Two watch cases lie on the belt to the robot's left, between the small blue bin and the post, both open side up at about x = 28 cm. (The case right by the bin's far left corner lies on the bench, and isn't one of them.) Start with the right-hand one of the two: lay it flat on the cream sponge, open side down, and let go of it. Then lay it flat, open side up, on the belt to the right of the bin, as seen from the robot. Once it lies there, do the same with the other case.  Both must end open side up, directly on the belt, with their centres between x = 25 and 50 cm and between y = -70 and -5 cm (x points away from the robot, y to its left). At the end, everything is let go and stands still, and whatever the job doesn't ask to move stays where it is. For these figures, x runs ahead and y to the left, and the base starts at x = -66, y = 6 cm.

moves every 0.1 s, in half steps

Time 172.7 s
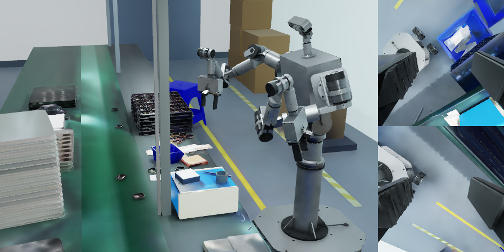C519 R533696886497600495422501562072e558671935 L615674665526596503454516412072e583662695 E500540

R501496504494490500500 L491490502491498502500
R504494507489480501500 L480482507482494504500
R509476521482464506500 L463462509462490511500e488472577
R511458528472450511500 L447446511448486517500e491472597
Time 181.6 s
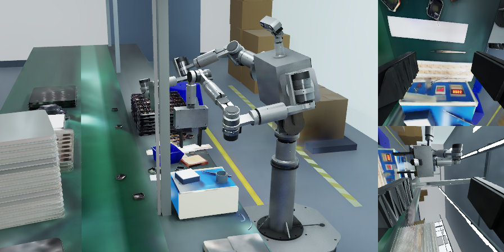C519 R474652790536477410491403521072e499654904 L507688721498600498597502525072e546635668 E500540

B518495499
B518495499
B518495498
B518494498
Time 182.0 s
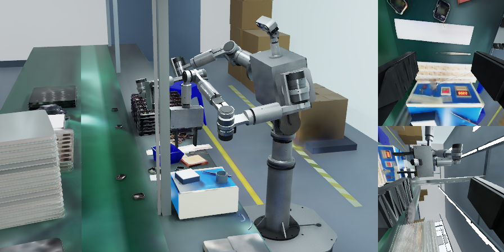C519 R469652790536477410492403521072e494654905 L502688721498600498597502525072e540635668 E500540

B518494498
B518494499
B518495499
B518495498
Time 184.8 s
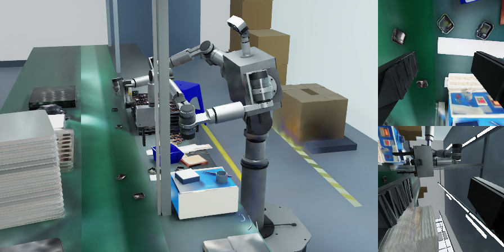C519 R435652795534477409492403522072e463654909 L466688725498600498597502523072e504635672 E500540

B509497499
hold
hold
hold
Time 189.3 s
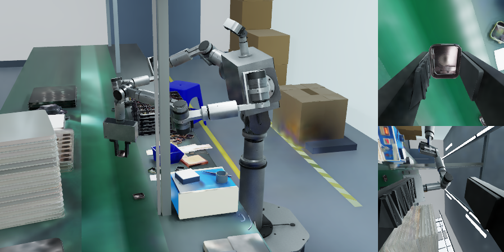C519 R433652796534477409492403522064e462654910 L431701734495596527598509484036e498636686 E500555

L506398595563476501490
L509402600563476501490
L510404598563476501490
L510404596563476501490
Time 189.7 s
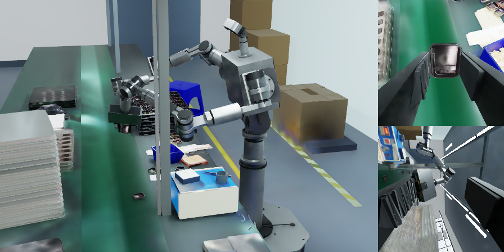C519 R433652796534477409492403522064e462654910 L432679757485573567599513509036e503643674 E500555

L512406597563476501490
L512406597563478501490
L514406597563478501490
L514420587549482500490
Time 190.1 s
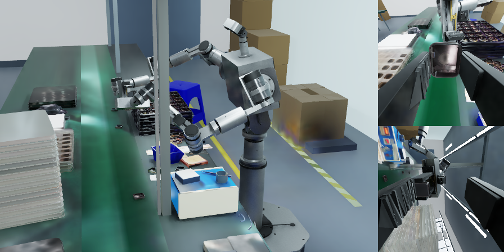C519 R434652796534477409492403522064e462654910 L433659777470535589595505530036e509655671 E500555

L512434576533488499490
L507452553516494499490
L507472532
L503486515
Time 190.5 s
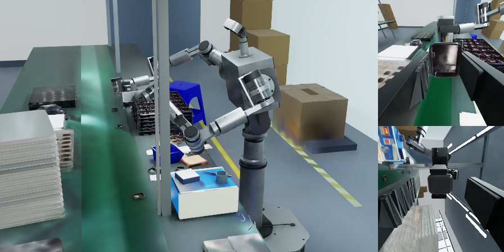C519 R434652796534477409492403522064e462654909 L435650787466525591594501535036e509658674 E500555

L501494504
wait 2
B496501500
B492501500
B488502500
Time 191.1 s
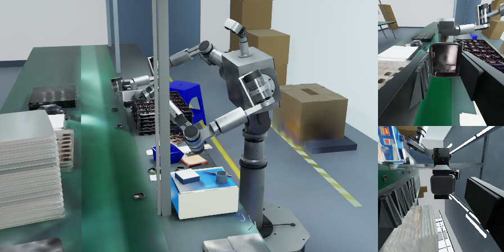C519 R434652796534477409492403522064e462654910 L435649787466525591594501535036e510657674 E500555

B485503500
B484503500
B484503500
B484503500
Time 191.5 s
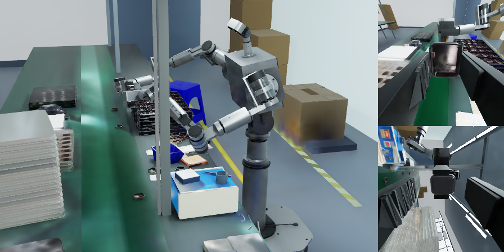C519 R438652796534477409492403522064e466654910 L439649788466525591594501535036e513657675 E500555

B488503500
B492502500
hold
hold
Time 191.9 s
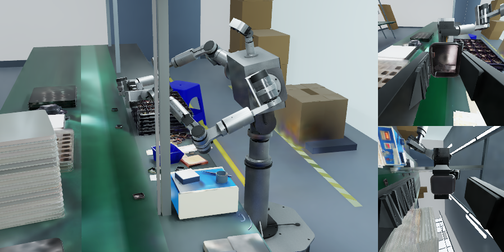C519 R441652796534477409492403522064e468654910 L442649788466525591594501535036e516657675 E500555

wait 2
R500496490
R498492479
R502486464
R504482452
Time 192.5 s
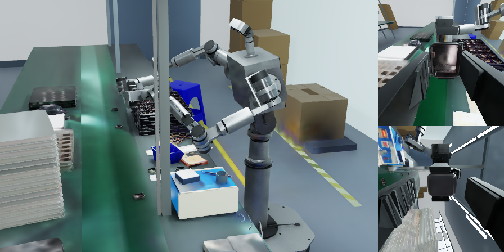C519 R441650791534477409492403522064e468654906 L442649788466525591594501535036e516657675 E500555

R506486462
R507492475
R504496489500500500470
R503498497500500500470
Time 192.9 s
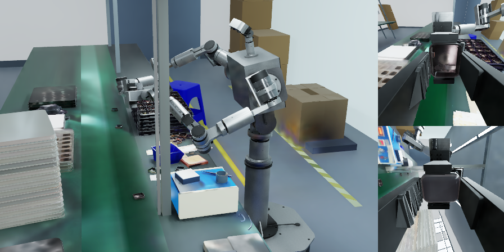C519 R441649786534477409492403522044e467654903 L442649788466525591594501535036e516657675 E500555

R500500500500500500490
R500502500500500500491
R500500500500500500491
hold
L500500500502500500527
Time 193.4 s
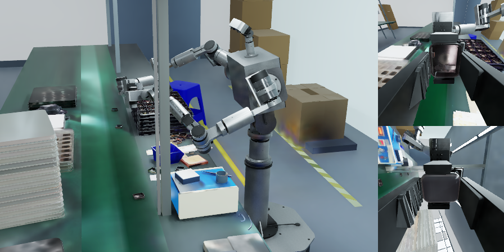C519 R441648786533477409492403522044e467654903 L442649788466525591594501535045e516657675 E500555

L500500500502500500527
L500502500500500500508
hold
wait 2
L504496489
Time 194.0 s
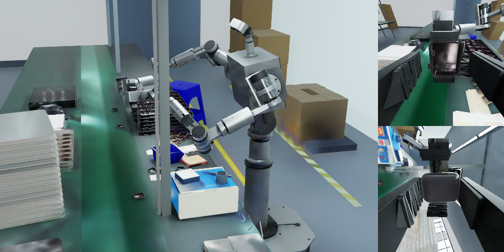C519 R442648786533477409492403522044e468654903 L442650788466525591594501535063e517657674 E500555

L509492475
R511508496 L520494445496500499500
R524516493 L533494423492500498500
R550536488506492511490 L545522405470500489500
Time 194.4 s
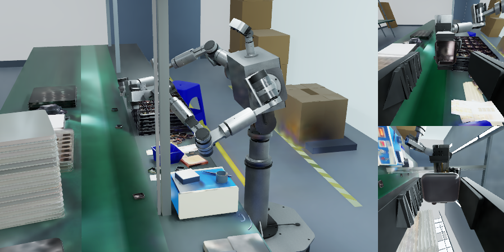C519 R445651785535478409494402521044e468654904 L448649775467532589594501534063e519655665 E500555

R569552482513484525490 L557550395448502483500
R571552482522476541490 L557564402440502483500
R567546483526468552490 L559576412438502483500
R561542482527466557490 L562582419437502481500
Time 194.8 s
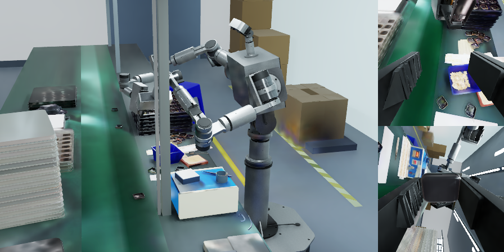C519 R461663782555508417523403506044e465647898 L462665755477571566595501532063e519642656 E500555

R559544482527466557490 L560582419437502481500
R561542482527466557490 L560582419437504480500
R561542482529466557490 L562584419437504480500
R561542484529464557490 L560582421439502481500
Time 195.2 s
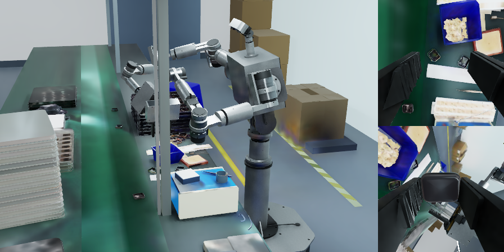C519 R473673779561550438561421497044e463635886 L476683736492597525595500530063e515634659 E500555

R561540484527464557490 L562582421441502481500
R561540482527464557490 L555574434462504488500
R561542484527464557490 L546564444483502494500
R561542482527464557490 L533546458493500496500
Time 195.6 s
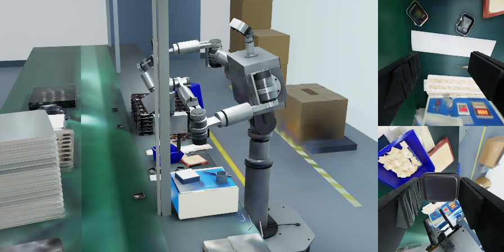C519 R485683776545583467588454504044e466623869 L486698723500600501596500528063e515635661 E500555

R561542482527464557490 L520528474
R561542482526464559490 L509512488
R561542484528464559490 L503504496
R570560480523472546490
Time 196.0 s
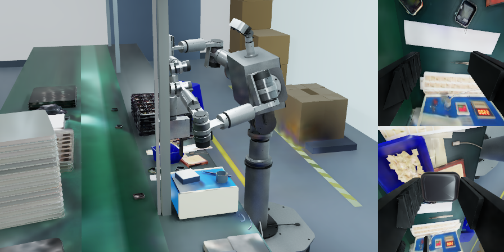C519 R498693772511599494597491522044e479616847 L488700721500600500596500529063e517637658 E500555

R579578476515478534490
R567600483509488516490
R552612486 Le502512500
R525596497 Le502514500
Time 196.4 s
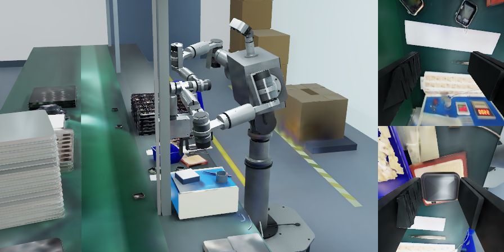C519 R510713768500600500596500529044e490624835 L488700721500600500596500529063e517637658 E500555

R512574501
R503548503
R502526502
R500512502500500500517
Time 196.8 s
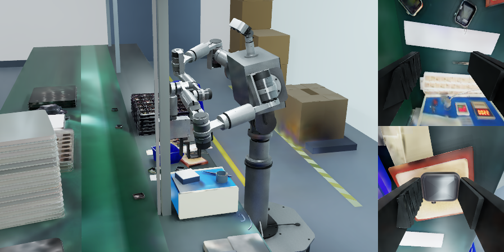C519 R511722768500600500596500528049e492630835 L488700721500600500596500529063e517638658 E500555

R500504500500500500517
R500500500500500500506
hold
Re502510500
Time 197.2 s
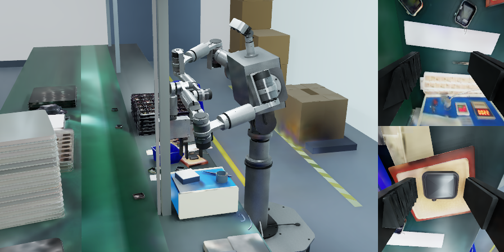C519 R510722768500600500596501528060e492630835 L488700721500600500596500529063e517638658 E500555

Re502510500
hold
hold
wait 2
R500486500
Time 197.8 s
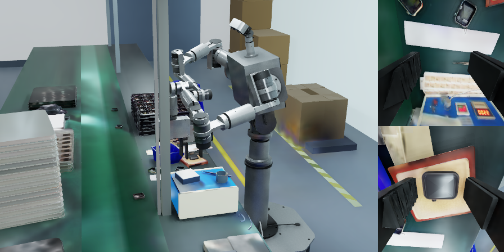C519 R511722769500600500596500529060e491630835 L488700721500600500596500529063e517638658 E500555

R500470500
R487438501498502498500
R474412505497502495500
R443414508485516474500 L507502514
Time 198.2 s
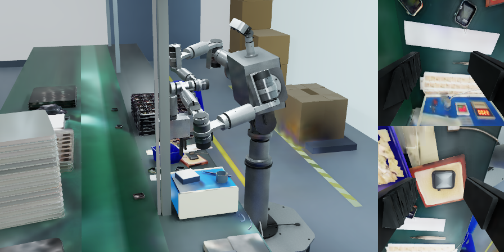C519 R508708769506600497596495527060e486625840 L489700721500600500596500529063e517638659 E500555

R421422514475530452500 L515502528
R401434522473536443500 L530504560
R399442521471538443500 L542506589
R397448523471538443500 L552508611
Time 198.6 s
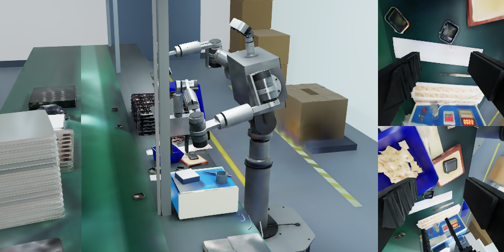C519 R492695772537589475593464510060e469626862 L494701732500600500596500529063e513640666 E500555

R397448523470538440500 L559508625e464526611
R403450522473534445500 L561508626500502502500e472526621
R407452523478530452500 L559510623
R434466514487518473500 L547532596
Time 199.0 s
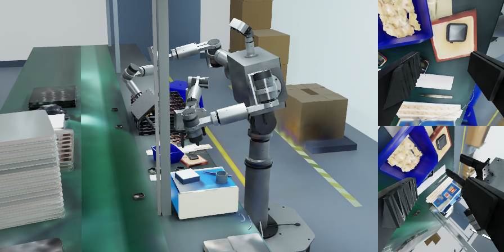C519 R469684778559560446571429499060e464634877 L508704761499600500596501528063e507645691 E500555

R459482510496508491500 L534552571
R481490504 L519550535
R496498501 L508538512
R500500500 L502520500
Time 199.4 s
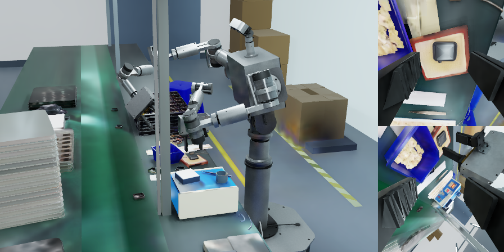C519 R466682779559558444569427498060e464634877 L511713768499600500596501528063e508649699 E500555

L502506498
hold
hold
L500512502
L499524504
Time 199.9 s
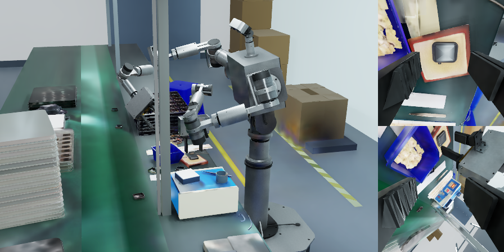C519 R466682779559558444569427498060e464634877 L511715768499600500596501529063e508651699 E500555

L501542504
L502554502
L502542500
L502526498
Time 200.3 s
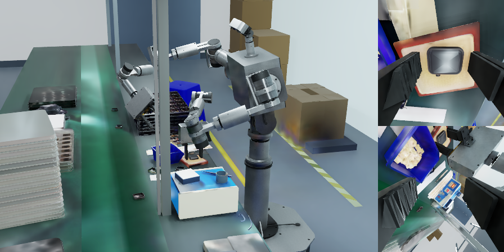C519 R466682779559558444569427498060e464634877 L511723769499600500596501529063e510655699 E500555

L502512500498500498472
L500506498498500498472
L498502500500500500491
L500500500500500500491
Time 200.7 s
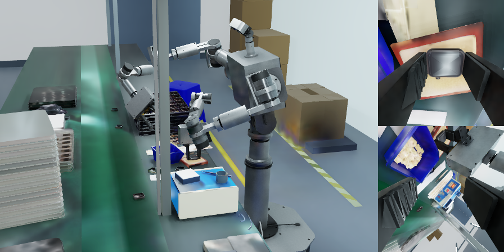C519 R466682779559558444569427498060e464634877 L511724769500600500596500529044e510655699 E500555

L502500500500500500491
hold
R491490506499502496495 L500484500
R481478512495504493495 L500470500
R467460522485518472500 L487436503505500503490
R457446530476530450500 L478408508509500504490
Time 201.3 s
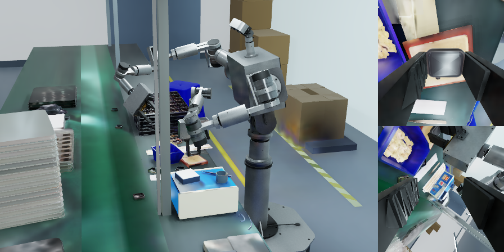C519 R462674781562543435557418500056e464636881 L510715769499600501596500528044e509651697 E500555

R449446536471534443500 L447394517530498511490
R447446536471536443500 L421390526550498517490
R447448536472536441500 L403398522555496518490
R449448536472536441500 L397406525557496518490
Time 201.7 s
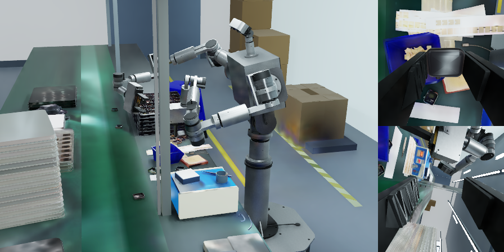C519 R450661788551500414517402510056e465648897 L492693775488592537595501530044e510648683 E500555

R451448539474532448500 L393410524559496519490
R450450541475528452500 L393412522559496519490e542544439
R463462531487516473500 L393414520557494518490e539550459
R477478522498504491500 L397412525557496518490
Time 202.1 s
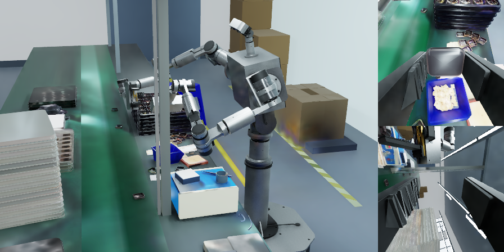C519 R442653795534477409492403522056e469655909 L469672782474564572595503532044e517656671 E500555

R488484510 L397412525557496518490
R498496502 L395414523560496517490
L408424521547498512490
L420434520531498507490
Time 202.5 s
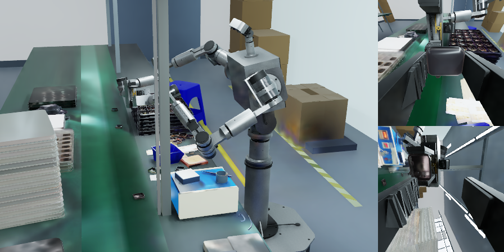C519 R441651795533476409492403523056e469655910 L448656786467530590594501534044e520662673 E500555

L446448515518498504490
L467468509506498501490
L487486505
L498496502
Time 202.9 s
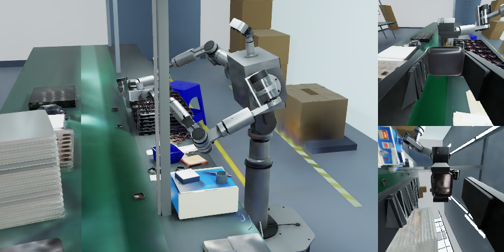C519 R441651795533476409492403523056e469655909 L442649788466525591594501535044e517660677 E500555

hold
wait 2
R498498489
R496494481
R501488467
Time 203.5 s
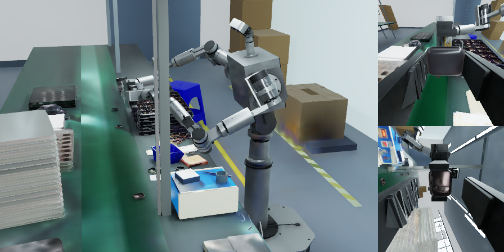C519 R440650793533476409492403523056e468654908 L442649788466525591594501535044e517660677 E500555

R503486456
R505488464
R507492477
R504498491500500502470
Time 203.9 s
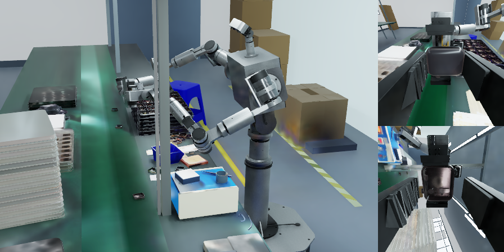C519 R441648786533476409492403523046e468654903 L442649788466525591594501535044e517660677 E500555

R503500497500500502470
R500500498500500500490
R500500500500500500491
R500500500500500500491
hold
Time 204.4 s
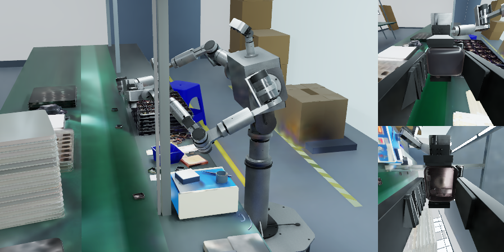C519 R441648786533476408492403522036e468654903 L442649788466524591594501535044e517660677 E500555

L500500500500500500519
L500500502500500500519
L500500500500500500506
hold
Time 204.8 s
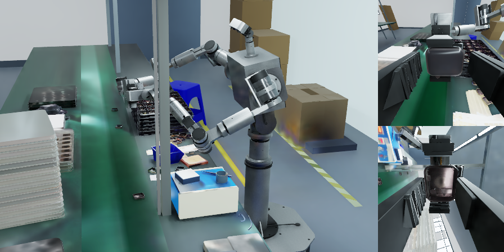C519 R441648786533476408492403522036e468654903 L442649788466524591594501535063e517661677 E500555

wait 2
L505496487
L510492473
R496510511 L518494436498500500500
R491520523 L526498405495500497500
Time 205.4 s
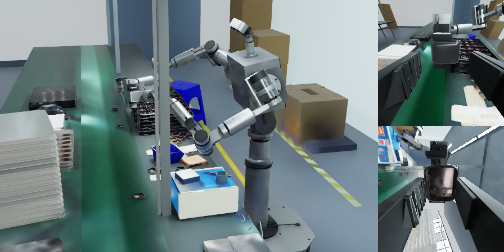C519 R441649788534476409493403523036e468653904 L445649779467526591594500535063e519660671 E500555

R479544543519500506490 L520524384477500491500
R469566561536500512490 L515550372462500486500
R465566566553502519490 L509558371456498485500
R468566563566500524490 L506566375454498484500
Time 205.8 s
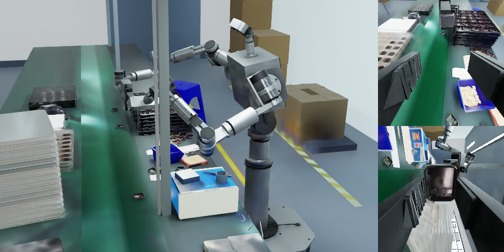C519 R435664799534510407502400491036e465644911 L449660752471553579594500534063e523652657 E500555

R468560565570500527490 L506568377452498484500
R466560564572500528490 L506568375452498484500
R468558565570500527490 L508568375452500484500
R469556561569500529490 L508568377450500483500
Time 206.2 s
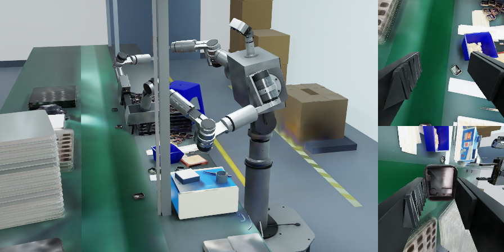C519 R429676812528556423518417447036e463627915 L452673729479579558594500535063e523643652 E500555

R469558561570498527490 L506566377450498483500
R466556562570498527490 L508568377453498482500
R469556561570500527490 L508568377453500482500
R469556561570500527490 L508568377453500482500
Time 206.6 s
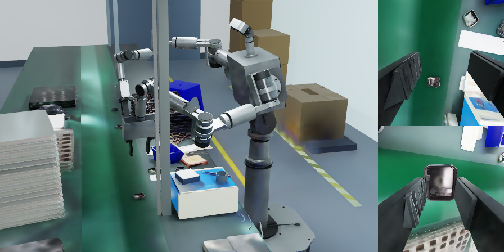C519 R421691829511595471531469410036e461617904 L454690698492598521594500535063e520637653 E500555

R468568563563498523490 L508574383458500485500
R468580565555498520490 L509582389464500488500
R473606558530500511490 L508594422479500492500
R480622545506500501490 L505600456495500497500
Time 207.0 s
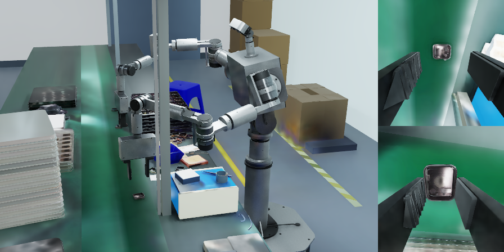C519 R414710840499600500534500406036e461621892 L455708678499600500594501535063e521639654 E500555

R491608533 L506576481
R499586514 L506546493
R503558505 L502522500
R503532503 L500504502
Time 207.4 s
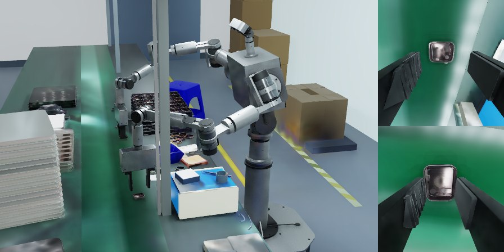C519 R413725844500600501534501406036e461629891 L456716677500600500594500535063e522643654 E500555

R502514500500500500517
R500504500500500500517
R500500500500500500506
hold
